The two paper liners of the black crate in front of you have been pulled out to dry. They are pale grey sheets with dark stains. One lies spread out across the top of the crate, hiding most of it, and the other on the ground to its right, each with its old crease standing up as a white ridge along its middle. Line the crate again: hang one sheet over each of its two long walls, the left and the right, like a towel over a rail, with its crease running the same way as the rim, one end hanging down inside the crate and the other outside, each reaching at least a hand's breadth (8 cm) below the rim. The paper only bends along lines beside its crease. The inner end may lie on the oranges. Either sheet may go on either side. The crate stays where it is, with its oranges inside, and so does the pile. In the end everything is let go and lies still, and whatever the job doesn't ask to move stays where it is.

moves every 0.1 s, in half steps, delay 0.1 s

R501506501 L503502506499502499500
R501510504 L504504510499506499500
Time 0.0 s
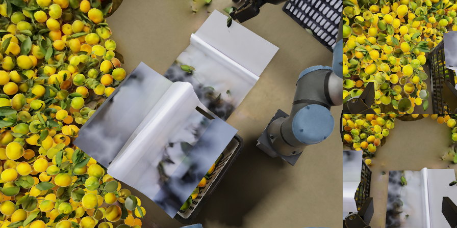C574 R545653370461587530560500580087 L431658220465588531561496579088

R504524510497500497500 L512508525496514496500
R507532513 L516510535494518494500
R510552518496500493500 L525514555491528492500
R512562522494500492500 L528518563490532490500
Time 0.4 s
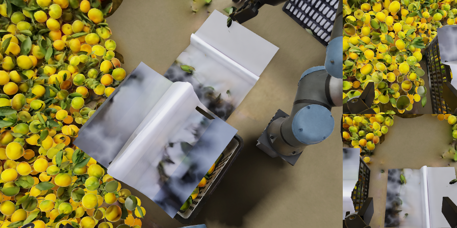C574 R546658372462588529560500580087 L434660225470590531567497574088

R513580530491500489500 L535522579490542487500
R516590532491500489500 L539526586488544486500
R520602536491500489500 L542526591487548485500
R520604539491502489500 L542528591486548486500
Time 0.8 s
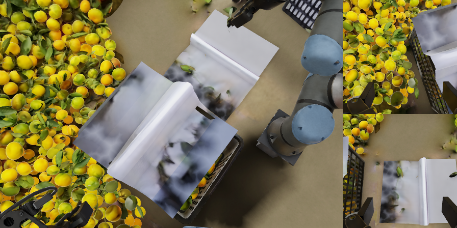C574 R549672377468592524560500580087 L440664239485594531584495554088

R522608541490502487495 L541528593486548486500
R520608539490500487495 L542528591486548486500
R520608539490500487494 L541526593486548486500
R520608539490500487500 L542526591486550486500
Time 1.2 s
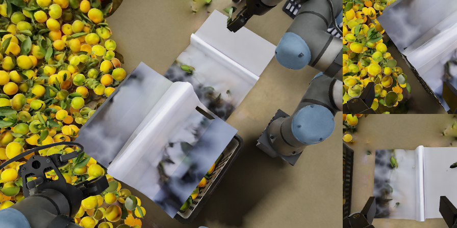C574 R553692384475595519560500580082 L448669256503597524596491527088

R520608539490502487500 L541528593486548486500
R523608539490500487500 L541528590486548483500
R520608539490500487500 L541528590486548483500
R520608539490500487500 L542526591487550485500
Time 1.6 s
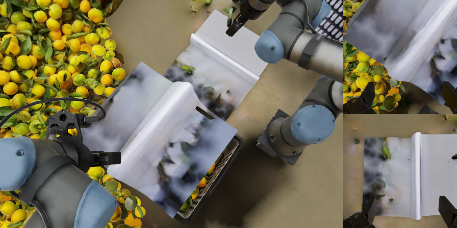C574 R557712392483598513561500580080 L456674272518598512598482498088

R520608539490502487500 L542528591486548486500
R523608539490502487500 L542528591486548486500
R522604538490500487495 L541528590486548486500
R520600536490500487495 L540526591486548486500
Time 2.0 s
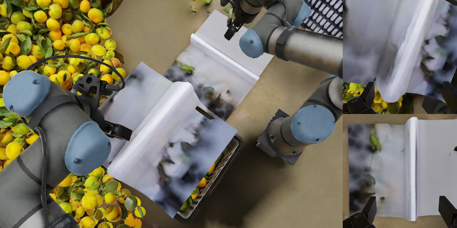C574 R560731399491599507561500579080 L463679288528596496591472471088

R516586532490500490494 L537526583487544487500
R515574528493500493500 L532524576489540489500
R512558522494500494500 L526520559491532489500
R510548518497500494500 L522516549491526492500
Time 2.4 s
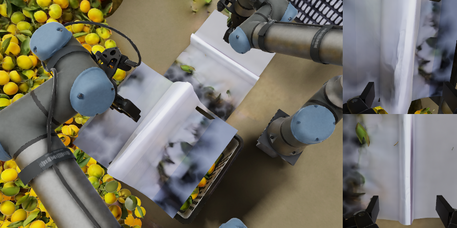C574 R564748405497600501561501579074 L470683305532592478576461448088

R506530514 L515510531494516494500
R503520508 L510508521497512497500
R501508504 L504504510
R501504501 L503502506
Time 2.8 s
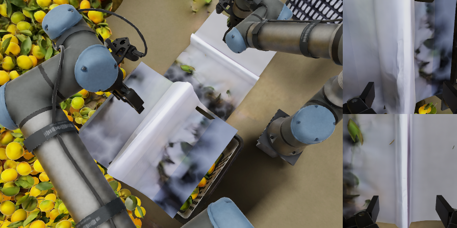C574 R564752406499600500561501579074 L472685309533591474571458443088

hold
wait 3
R500510500 L501506499500500500495
R500520500 L504514496500500500495
R500546500 L511532491500500500495
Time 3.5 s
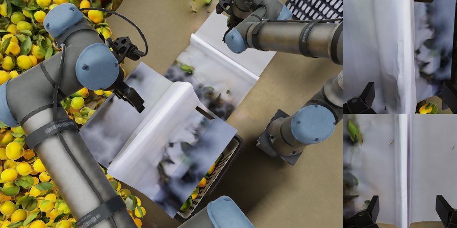C574 R564754407499600500561500579074 L473686309533590473570457443083

R500564500 L517542486
R500598500499500499494 L527562478
R501618499499500499494 L531576474
R500636497499500499492 L535586473
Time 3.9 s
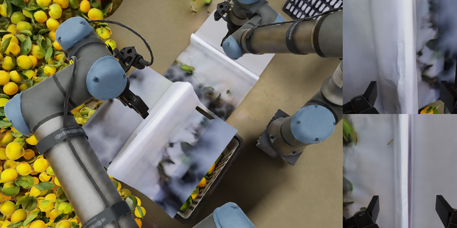C574 R564766407499600500561500579071 L476695306533590473570457443083

R500636497 L535586473
R500620497 L531574477
R500602497 L525562480
R499576499 L518548484
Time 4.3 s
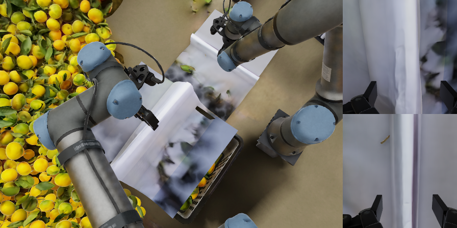C574 R564790407499600500561501579066 L482710302533590473570457443083

R499562499 L517542486
R499542501 L513528490
R500534500 L510520493
R499518501 L506508497
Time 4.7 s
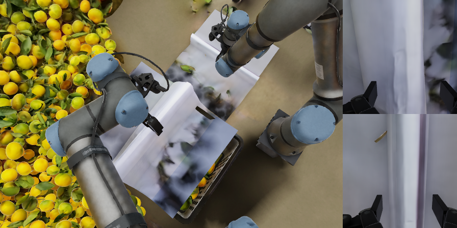C574 R564800406500600500561501579066 L484717299533590473570457443083

R500508500 L503504500
hold
hold
hold
R500500500500500500460 L500498500500498500460
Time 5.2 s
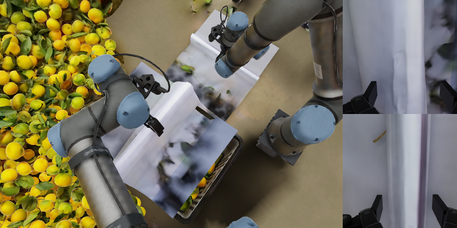C574 R564802406500600500561501579066 L485718299533591473570458443083

R500500500500500500460 L500498500500498500460
R500500500500500500460 L501498499500500500460
R500500500500500500460 L500498500500500500460
R500500500500500500468 L499500499500500500460
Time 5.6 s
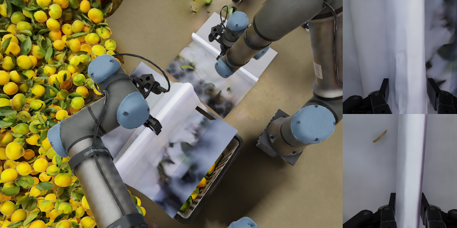C574 R564802406500600500561501579030 L485718299533591473570458443048

R500500500500500500470 L500500500500500500460
R500500500500500500471 L500500500500500500467
R500500500500500500471 L500500500500500500476
L500500500500500500476
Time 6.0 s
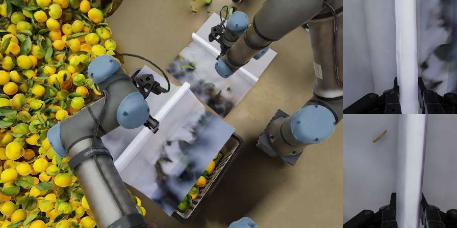C574 R564802406500600500561501579029 L485718299533591473570458443024

L500500500500500500476
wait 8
R500490500 L500492500
R500482500 L500484500503500503490
R500458500 L500464500506500506490
R500440500 L499448501507500510490
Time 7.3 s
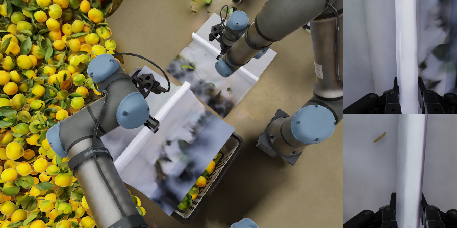C574 R564800406500600499561501579029 L485716299532591474571459443024

R499408501 L499424501510500513490
R499392501 L499406501513500515490
R500368500 L499384501517500520490
R500358500 L499374501517500522490
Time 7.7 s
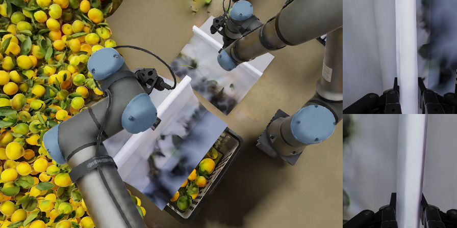C574 R564783406500600499561501579029 L484702299525595481574469440024

R497348500 L499366501519500524490
R497348500 L499366501517500522490
R494348492 L499380499516496521490
R490350485 L497392497513492518490
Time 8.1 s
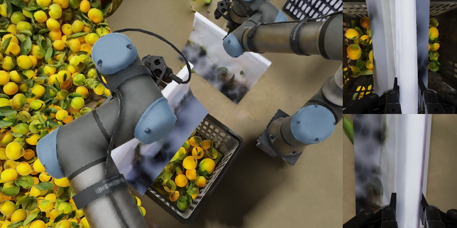C574 R564753406500600499561501579029 L484676299509599493578489438024

R481352471 L496418490512480514490
R477356461 L496432487509474511490
R470362445 L495460479506458506490
R464366437500498500490 L494476475503450503490
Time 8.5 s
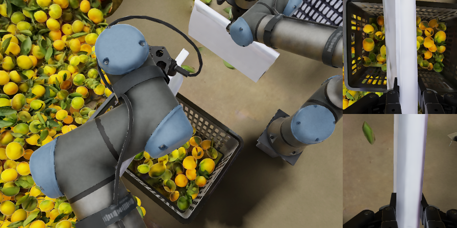C574 R561730400500600499561500579029 L484664298502600499586498448024

R458376426 L491494466501436501490
R455380417 L491502463501432501490
R451390407 L490506462503428500490
R449394403500498500490 L491506463503428500490
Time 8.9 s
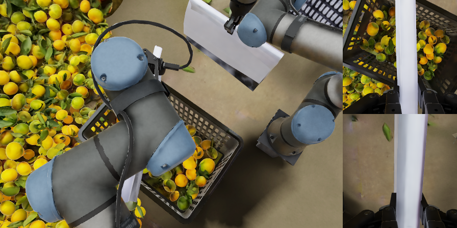C574 R554708387500600499560500580029 L482662292501600501599499485024

R448400402 L491506463503428500490
R446400400 L491506463501428501490
R446400400500498500490 L488506463501428501490
R446400400 L488506463501428501490
